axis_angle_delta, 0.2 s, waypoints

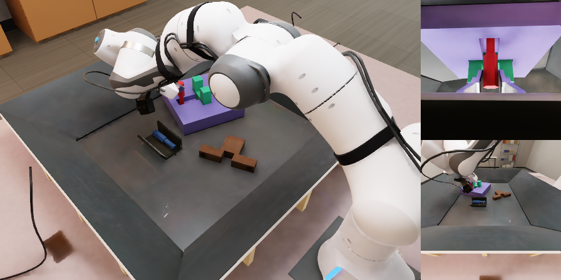R 708 -83 119, -24 -66 -71, 93 -35 1, 23. Camera -19 480 803, 50 -49 -72, -70 -72 0

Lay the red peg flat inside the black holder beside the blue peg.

position: -0.2 0.2 3.0; rotation: 0.47 -0.72 -0.51 1.8; gripper: 0.0
